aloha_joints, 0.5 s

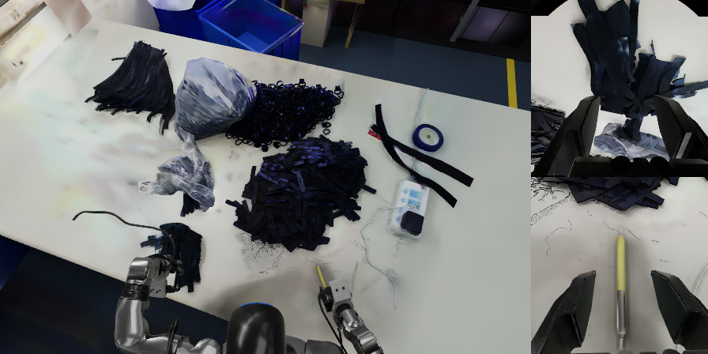R joints 37 -56 -20 -51 63 32 -9, 190 -207 72, 74 20 -64, 25 -97 -1, 49. L joints -102 95 -84 10 84 -79 9, 266 296 118, 27 -4 -96, 13 99 0, 49. Camera 37 -22 1091, 48 1 -88, -3 -100 -2
[-1.782, 1.662, -1.474, 0.168, 1.470, -1.374, 0.162, 0.60, 0.651, -0.975, -0.342, -0.885, 1.102, 0.553, -0.156, 0.60]

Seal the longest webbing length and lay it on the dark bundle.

[-1.779, 1.660, -1.474, 0.165, 1.464, -1.372, 0.157, 0.61, 0.653, -0.974, -0.346, -0.882, 1.093, 0.539, -0.150, 0.60]
